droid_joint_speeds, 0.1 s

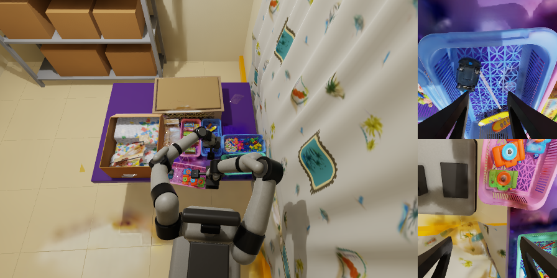R joints -116 14 -116 -113 81 30 -14, 263 9 154, 0 9 -100, 100 6 0, 75. L joints -52 16 -57 -70 -63 -42 -61, 519 22 67, 21 -1 -98, -2 100 -1, 42. Camera -118 8 1329, 48 2 -88, 9 -100 2

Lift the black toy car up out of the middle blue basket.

[0.00, 0.00, 0.00, 0.00, 0.00, 0.00, 0.00, 0.16, -0.03, -0.29, 0.05, 0.29, -0.70, -0.49, 0.61, 0.53]
